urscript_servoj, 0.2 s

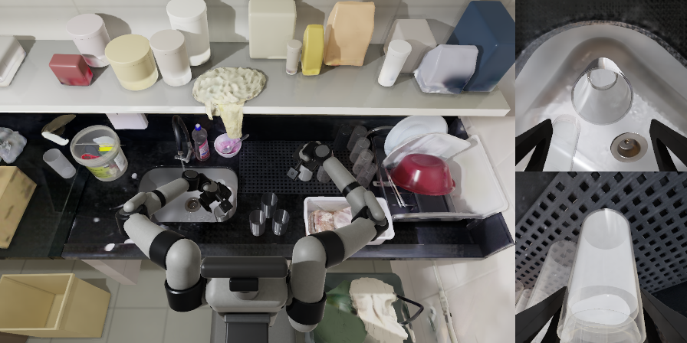R joints -48 46 -43 -92 -46 -20 -79, 547 -232 124, 23 -19 -96, 65 76 1, 58. L joints -54 42 -73 -84 -21 -18 -63, 415 147 0, -13 -11 -99, -64 77 0, 81. Camera -172 -30 1235, 52 1 -85, 1 -100 0
servoj([-0.8313, 0.8047, -0.7432, -1.6023, -0.8006, -0.3423, -1.3838]) # right
rq_move(90) # right
servoj([-0.9469, 0.7404, -1.2659, -1.4597, -0.3737, -0.3089, -1.0982]) # left
rq_move(25) # left

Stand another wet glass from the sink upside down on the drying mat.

servoj([-0.8242, 0.8007, -0.7447, -1.5932, -0.8058, -0.3438, -1.3717]) # right
rq_move(206) # right
servoj([-0.9296, 0.7261, -1.2719, -1.4480, -0.4025, -0.3207, -1.0832]) # left
rq_move(19) # left
